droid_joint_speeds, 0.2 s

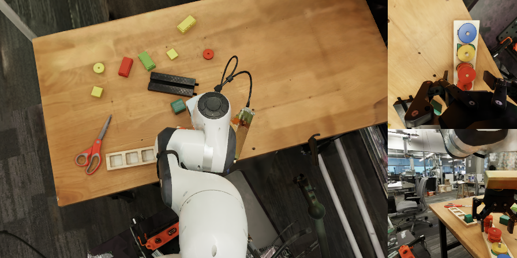R joints -27 -16 -3 -160 -1 143 -73, 320 -185 44, -1 0 -100, -69 72 1, 72. Camera 119 -40 1118, 23 -11 -97, -44 -90 0

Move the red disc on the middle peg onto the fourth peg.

[0.03, 0.00, -0.03, 0.00, -0.01, -0.01, 0.00, 0.11]
